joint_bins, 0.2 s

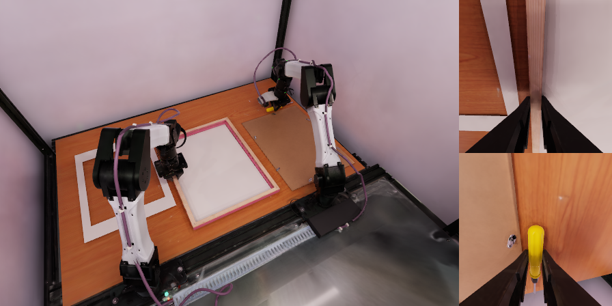R joints -15 141 117 -54 -2 -104, 505 -435 16, 20 -2 -98, 98 -2 20, 18. L joints -29 113 74 -48 -2 -30, 316 130 25, 5 1 -100, 0 -100 -1, 15. Camera -250 178 782, 59 -29 -76, -44 -90 0

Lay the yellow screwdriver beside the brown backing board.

128 128 128 128 128 128 0 128 128 128 128 128 128 0
